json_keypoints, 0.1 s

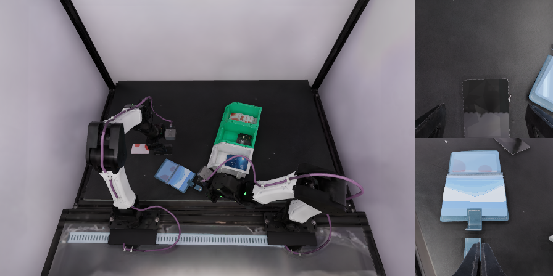R 138 39 72, 41 71 -58, 87 -50 0, 0. L 331 219 55, -2 -40 -92, -100 0 2, 65. Camera -182 -3 965, 51 3 -86, 2 -100 -2
{"right": {"points": [89.0, -46.2, 142.0, 129.0, 43.5, 72.3, 146.4, 33.6, 72.4]}, "left": {"points": [334.0, 266.4, 165.3, 288.8, 218.7, 56.2, 373.7, 218.4, 54.3]}}

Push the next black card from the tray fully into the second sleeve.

{"right": {"points": [89.0, -46.4, 141.9, 129.0, 43.2, 72.2, 146.4, 33.3, 72.2]}, "left": {"points": [335.5, 242.6, 173.4, 294.8, 189.8, 65.1, 378.3, 198.2, 62.2]}}
